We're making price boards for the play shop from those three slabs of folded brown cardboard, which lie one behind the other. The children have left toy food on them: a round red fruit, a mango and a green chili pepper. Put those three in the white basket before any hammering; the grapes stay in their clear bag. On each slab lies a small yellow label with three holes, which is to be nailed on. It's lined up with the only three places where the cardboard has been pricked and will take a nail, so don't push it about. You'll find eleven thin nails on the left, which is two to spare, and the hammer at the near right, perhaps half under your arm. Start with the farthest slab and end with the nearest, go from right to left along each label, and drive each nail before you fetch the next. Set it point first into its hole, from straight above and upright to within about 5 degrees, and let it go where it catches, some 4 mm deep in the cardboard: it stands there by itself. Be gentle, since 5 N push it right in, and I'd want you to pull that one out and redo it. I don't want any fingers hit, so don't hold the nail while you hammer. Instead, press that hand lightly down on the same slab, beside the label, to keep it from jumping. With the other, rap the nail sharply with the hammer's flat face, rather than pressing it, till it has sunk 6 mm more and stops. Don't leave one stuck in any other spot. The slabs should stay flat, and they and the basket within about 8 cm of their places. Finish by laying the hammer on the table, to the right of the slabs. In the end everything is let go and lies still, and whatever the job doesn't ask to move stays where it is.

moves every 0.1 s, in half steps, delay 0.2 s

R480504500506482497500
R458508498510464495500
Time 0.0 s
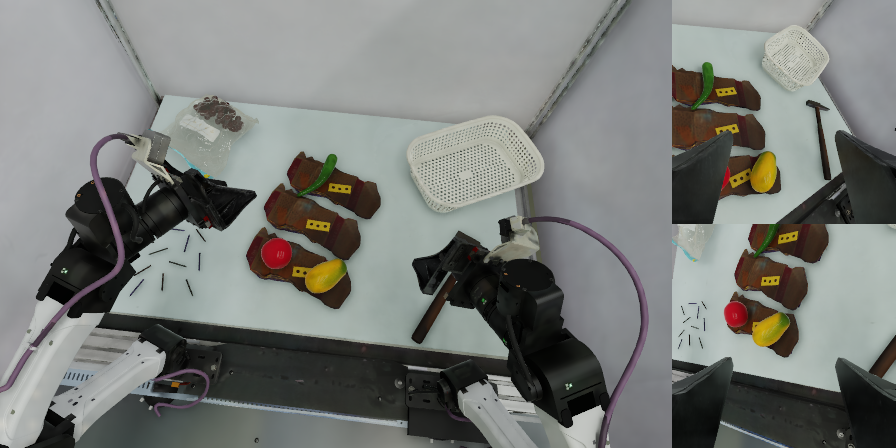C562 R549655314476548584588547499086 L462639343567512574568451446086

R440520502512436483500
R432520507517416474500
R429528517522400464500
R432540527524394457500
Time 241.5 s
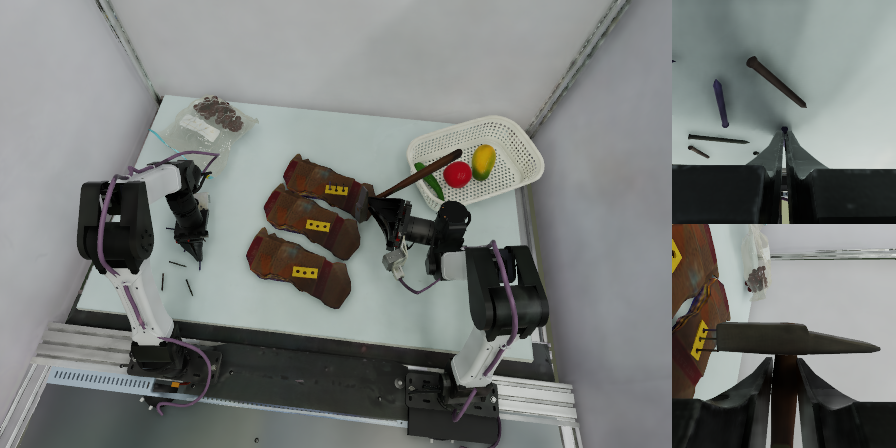C562 R524697365404503527498400502020 L418736352504598480600498509002

L581402608589534501499
L602396616598542498499
L620398610600550494499
L631400603599554490499
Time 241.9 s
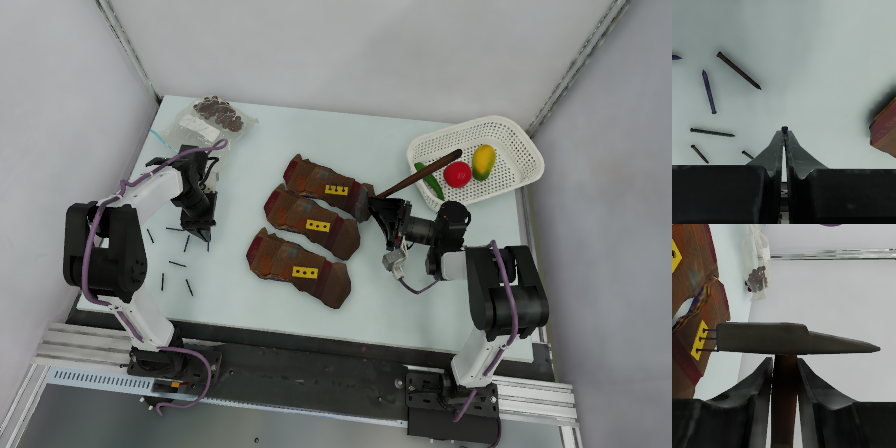C562 R524697365404503527498400502020 L427724361504599512600496496002

L640400590597558484499
L649394583598562480499
L654386571600566474499
L661380562601568467499
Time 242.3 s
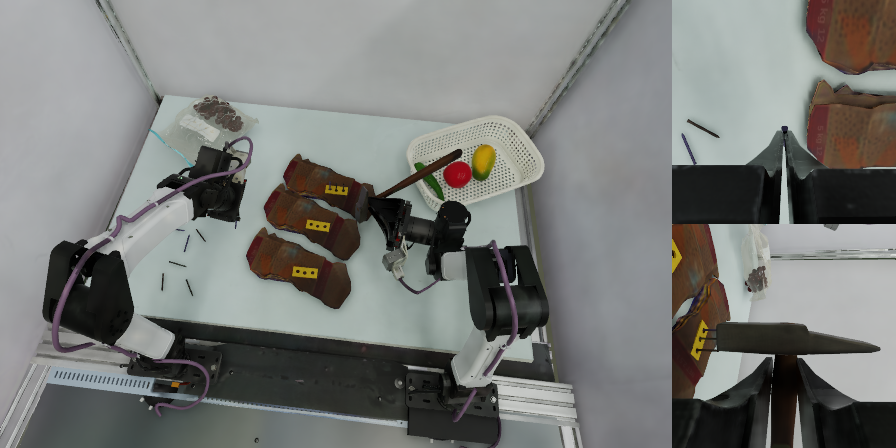C562 R524697365404503527498400502020 L447711370519585550594498467002

L661376544602572459499
L662370532602574453499
L650388513593574450499
L639400500587572449499
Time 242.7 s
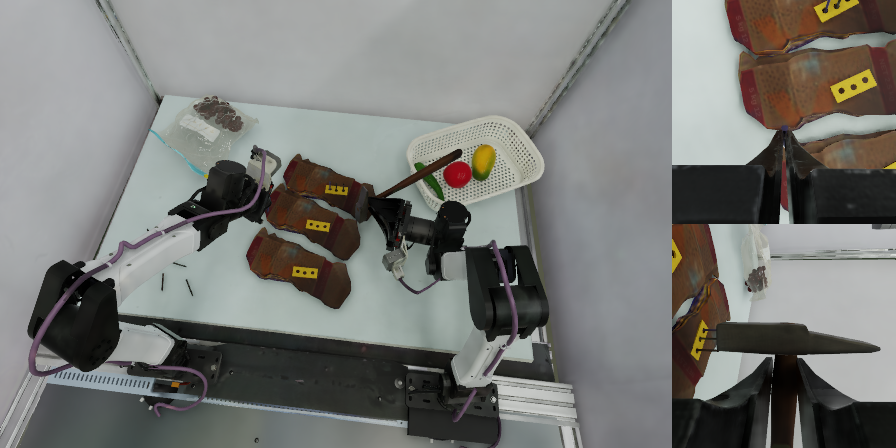C562 R524697365404503527498400502020 L469701373549557567579504439002

L622432494572566452499
L607464487556562456499
L582514496533546468499
L562550502516534478499
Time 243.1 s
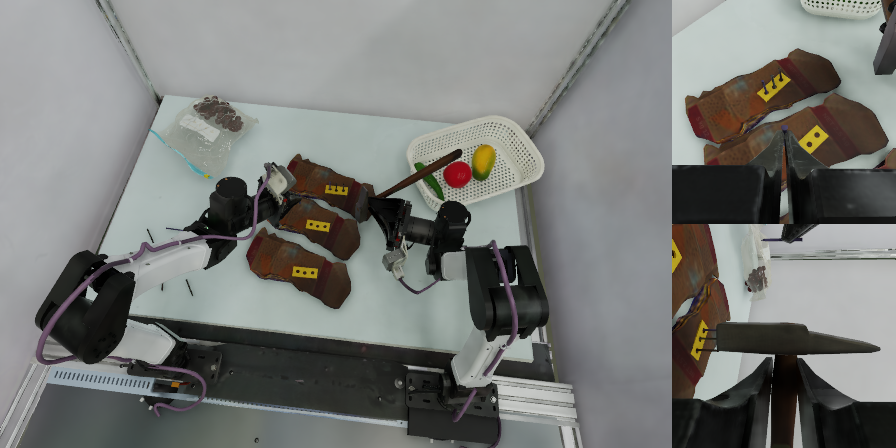C562 R524697365404503527498400502020 L486696372577524558558511419002

L549566503503522490499
L544568501495514494499
L538544500498510496499
L536522502502508496499
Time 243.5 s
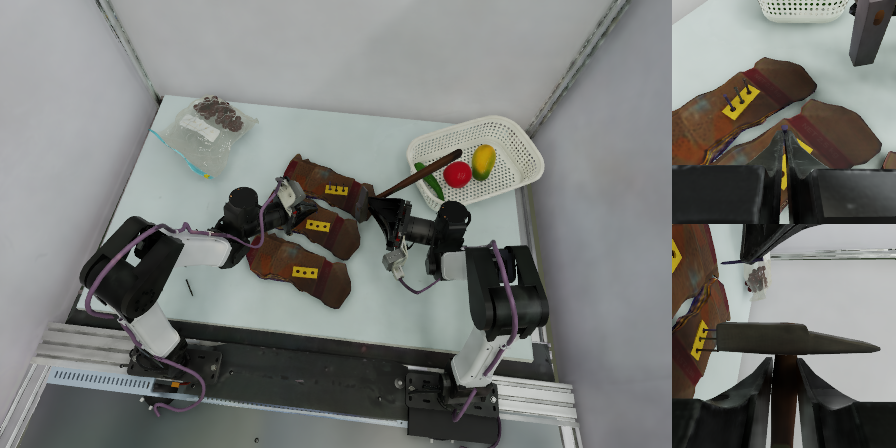C562 R524697365404503527498400502020 L494710371587520545545507411002

L527504509506506495499
L524496514507504493499
L520490516509504493499
L520490516509504493499
